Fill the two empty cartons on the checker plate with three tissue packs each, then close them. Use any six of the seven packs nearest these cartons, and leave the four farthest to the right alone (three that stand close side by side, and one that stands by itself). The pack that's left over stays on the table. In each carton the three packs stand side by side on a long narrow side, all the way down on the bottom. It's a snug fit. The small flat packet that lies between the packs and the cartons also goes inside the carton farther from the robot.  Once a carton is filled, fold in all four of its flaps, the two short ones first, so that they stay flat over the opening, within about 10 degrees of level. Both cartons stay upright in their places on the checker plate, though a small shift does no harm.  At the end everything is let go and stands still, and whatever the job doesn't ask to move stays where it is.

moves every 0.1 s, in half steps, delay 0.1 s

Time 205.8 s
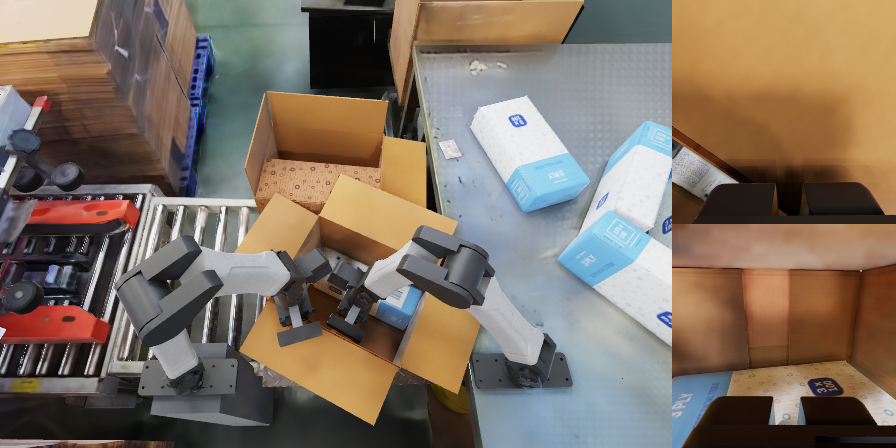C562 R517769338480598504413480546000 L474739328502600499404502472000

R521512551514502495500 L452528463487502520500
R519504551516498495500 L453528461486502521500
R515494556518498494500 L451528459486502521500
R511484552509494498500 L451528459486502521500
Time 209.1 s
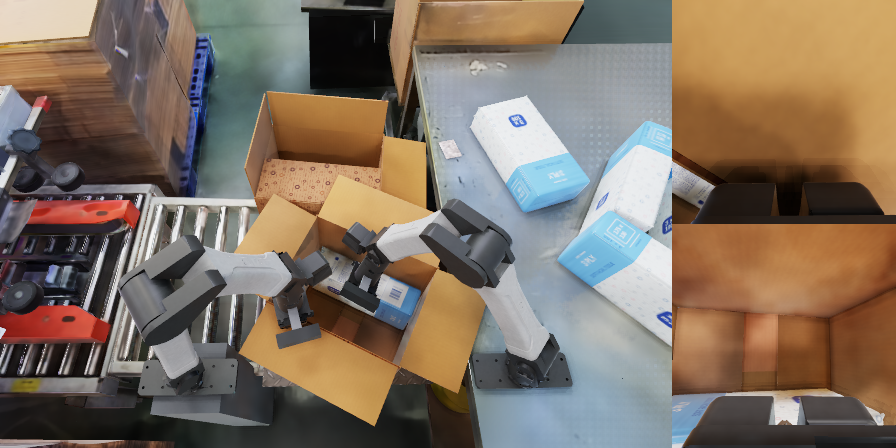C562 R514760338461586468413477543000 L472740326499600498404499472000

R512512489 L512492509504500495500
R506504495 L510494507504500495500
R498500501 L509496506
L504504502
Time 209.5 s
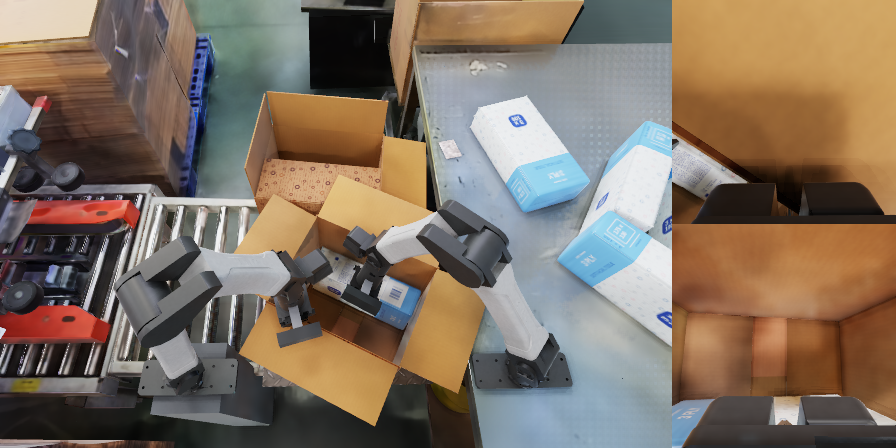C562 R516762336464586465412480543000 L474738327501600500404501472000

R498500504 L501506502
L501506502
L501506502
L501506502
L500506500
R498498504 L500506500
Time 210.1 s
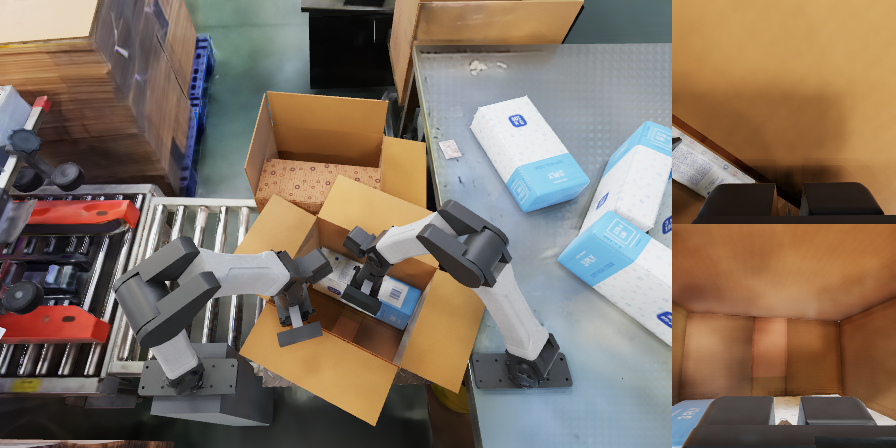C562 R516763336464586465412480543000 L474738328502600500404502472000

R498498504 L499506498
R497498502 L498506497
R497498502 L495506496
L495506496
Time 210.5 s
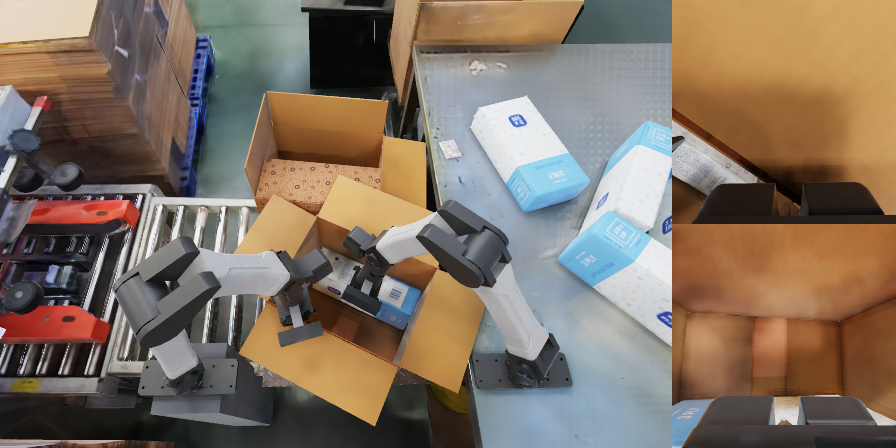C562 R516763336464586465412480543000 L474738328503600501404503472000

R498498504 L495506496
R498498504 L498504497
L498502497
hold
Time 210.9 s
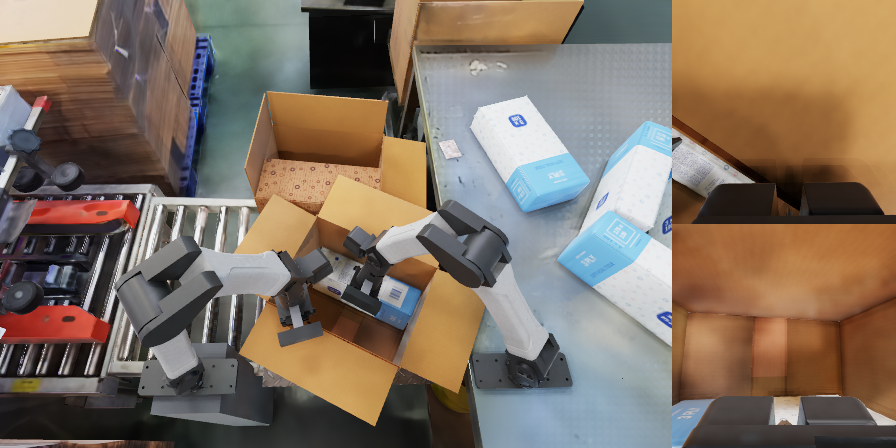C562 R516763336464586465412480543000 L474738328502600500404502472000

R497498502
R499494506501518502514
R499490508503536500509
R501486514504560499517
R499474521509578498500
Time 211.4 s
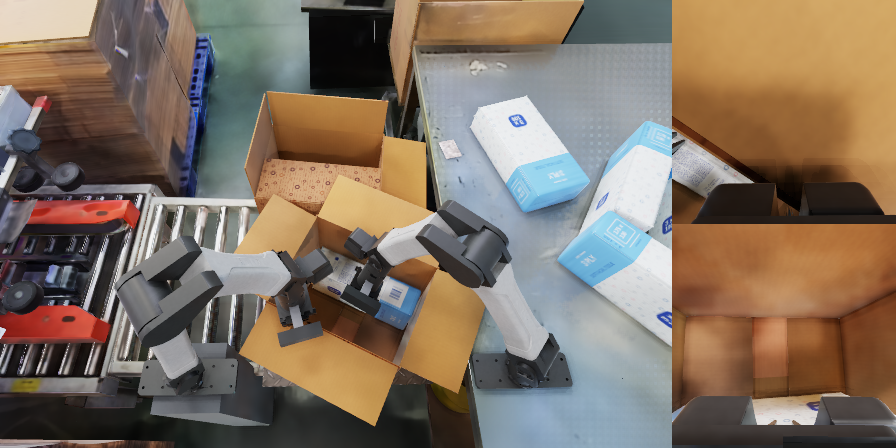C562 R519765334463587467417484553011 L474738328502600500404502472000

R487458535516594501519
R476446548521606504510
R474448555522616506519
R479456556519622506511
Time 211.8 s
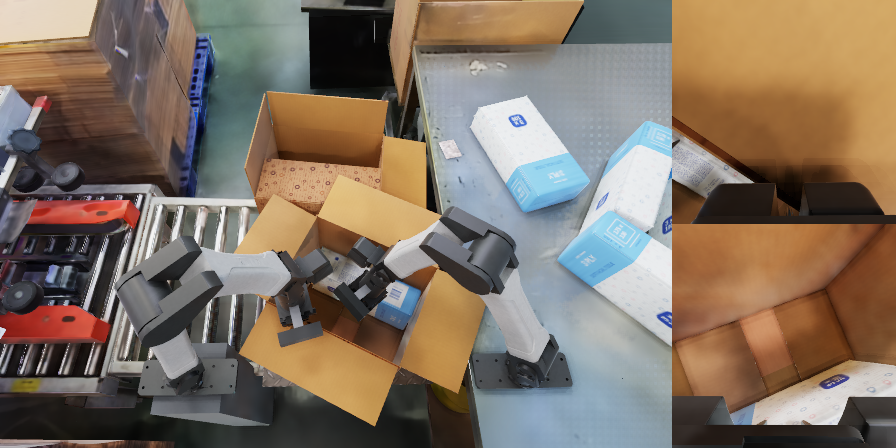C562 R520763334459590485440486578034 L474738328502600500404502472000

R487464552519624506519
R493468548518624504511
R498470544518618504508
R500474540516614505500
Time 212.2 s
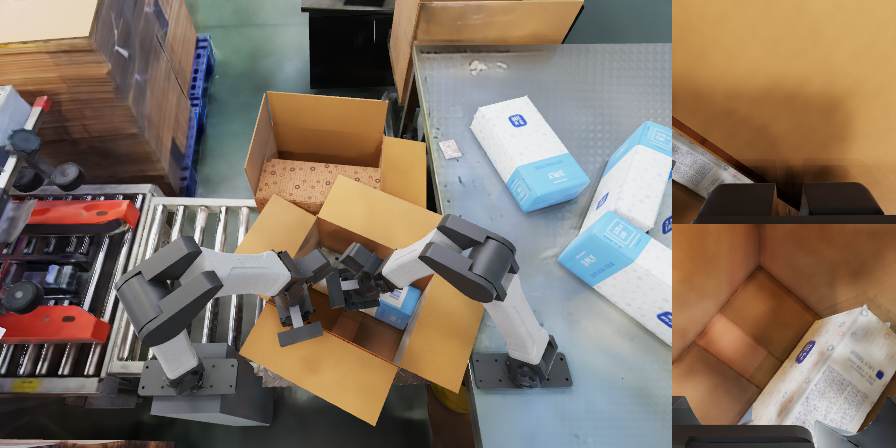C562 R519762337463592512487481597057 L474738328502600500404502472000

R497476540518602507500
R495480536515590506500
R499488526511564504500
R508498511506542501500
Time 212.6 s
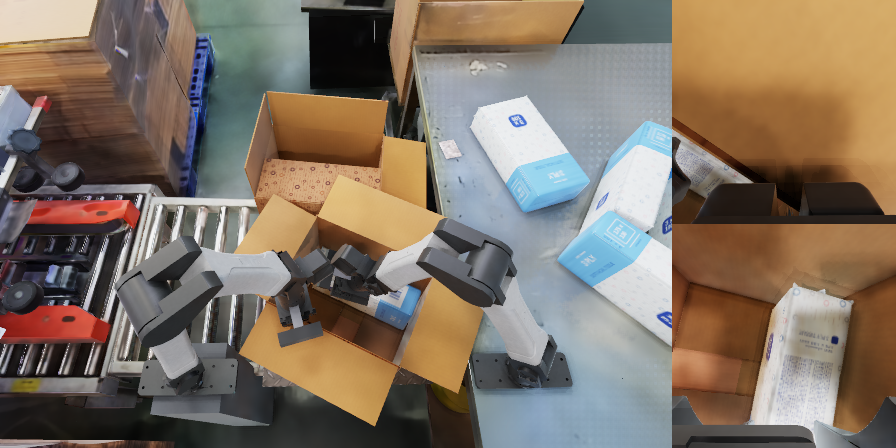C562 R517759342472589535533474591057 L474738328502600500404502472000

R517504502502526496500
R516506498499516496500
R512504499500512497500
R507502500500510497500
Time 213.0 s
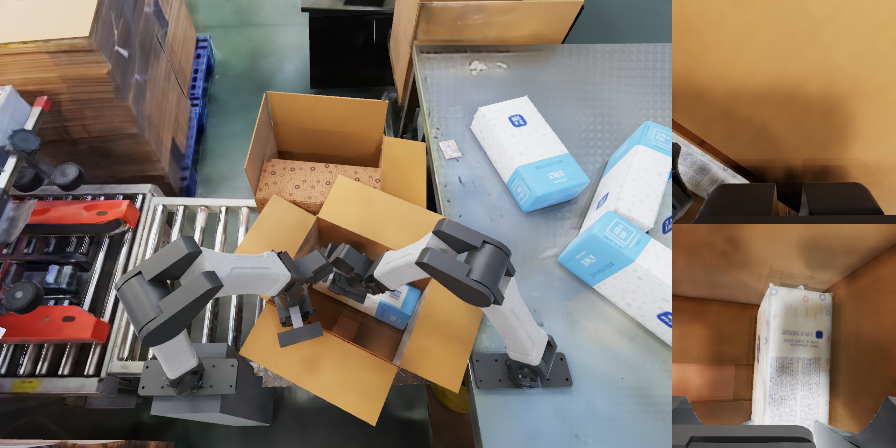C562 R518759342475589538539474588057 L474738328502600500404502472000

R506500501502508499500
hold
hold
hold
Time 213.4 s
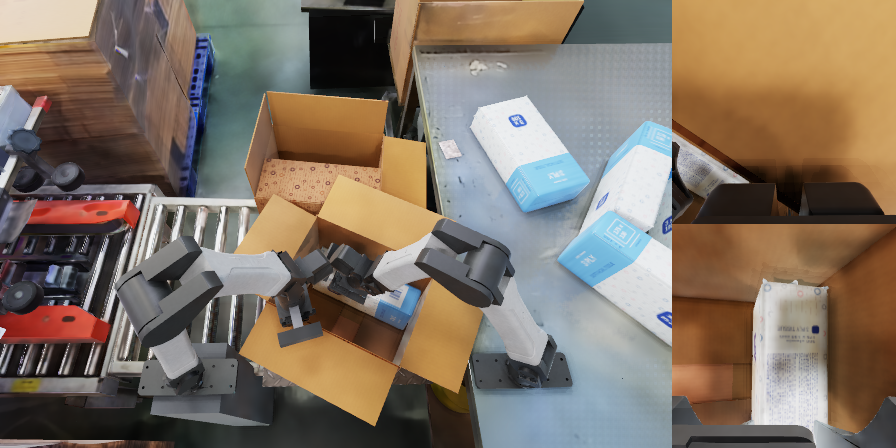C562 R519760342477589539543473586057 L474738328502600500404502472000

hold
hold
R499518498506498495500 L498500497
R499534496514498492500 L494500492500496500500
R497544500512498493500 L495500494
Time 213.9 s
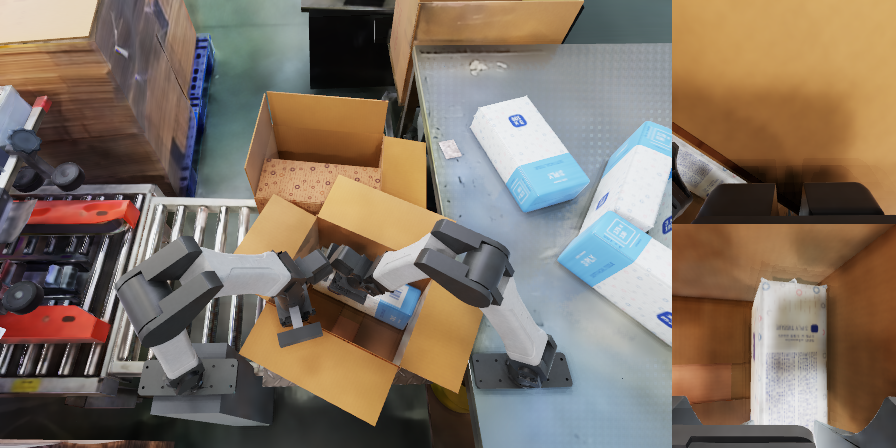C562 R519761342479589540542471586057 L474739327502600500404501472000

R493542510510496500500
R499514546515502504500 L480510487498500507500
R506490574521506504500 L458526474492500516500
R506484574521506504500 L453530471492502519500
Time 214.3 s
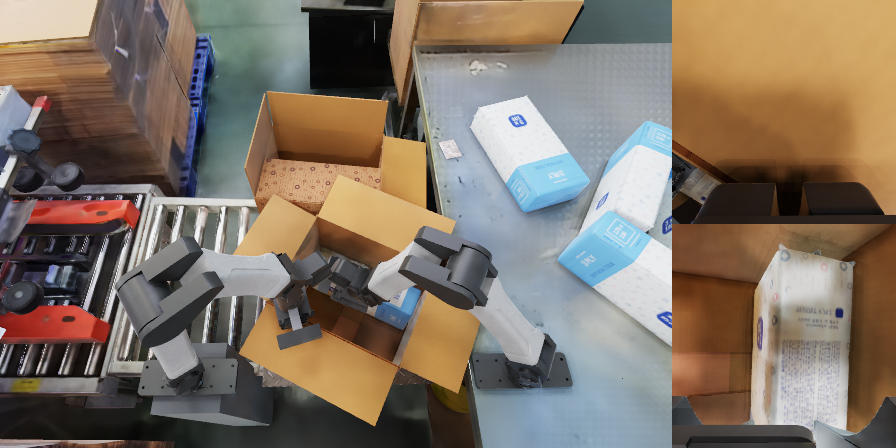C562 R521767340484590542539467586057 L473740326501600499404501471000

R514476582526510501500 L449526466489502521500
R519472578530510497500 L442524456484504525500
R520462583533512497500 L438526452481504527500
R522454591536514495500 L433526448479504529500
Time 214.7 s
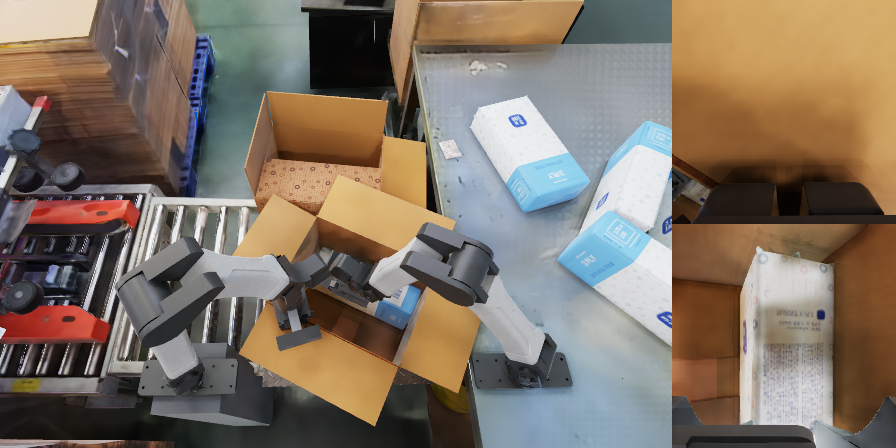C562 R522767343485588545541464584057 L473740326502600500404502471000

R520452590535512496500 L433526448479504529500
R518446590534512499500 L433526448479504529500
R519442588530512500500 L433526448479504529500
R522438586527512499500 L433526448479504529500
